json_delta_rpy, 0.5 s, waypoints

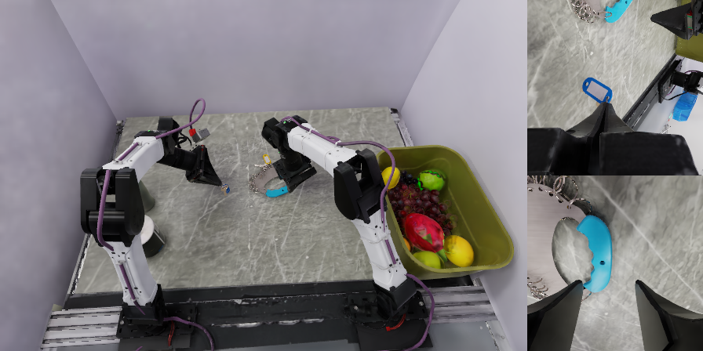R 387 -77 65, 9 -23 -97, -91 -41 1, 54. L 367 144 128, 7 -78 -62, -19 -62 76, 2. Camera -141 19 881, 57 -2 -82, -6 -100 -2

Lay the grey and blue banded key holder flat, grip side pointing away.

{"right": {"position": {"x": 5.5, "y": 1.8, "z": -19.4}, "rotation": {"roll": 0.5, "pitch": -0.8, "yaw": -2.0}}, "left": {"position": {"x": -0.1, "y": -0.2, "z": 0.3}, "grip": 0.00}}
